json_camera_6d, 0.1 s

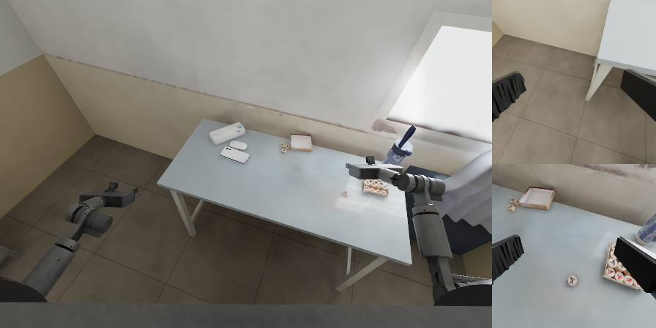R 502 8 1036, -2 -17 99, 100 -1 1, 96. L -537 116 1034, 1 -13 99, 100 4 -1, 96. Base. Camera 1008, 1 -64 -77
{"right": {"position": [0.502, 0.008, 1.036], "rotation": [-0.007, -0.985, -0.172, 1.000, -0.009, 0.014], "gripper": 0.096}, "left": {"position": [-0.537, 0.116, 1.034], "rotation": [0.040, -0.990, -0.134, 0.999, 0.041, -0.005], "gripper": 0.096}, "base": [0.000, 0.000, 0.000]}

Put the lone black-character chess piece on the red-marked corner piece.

{"right": {"position": [0.502, 0.008, 1.036], "rotation": [-0.007, -0.985, -0.171, 1.000, -0.009, 0.015], "gripper": 0.096}, "left": {"position": [-0.537, 0.116, 1.034], "rotation": [0.040, -0.990, -0.134, 0.999, 0.041, -0.005], "gripper": 0.096}, "base": [0.009, -0.003, 0.017]}
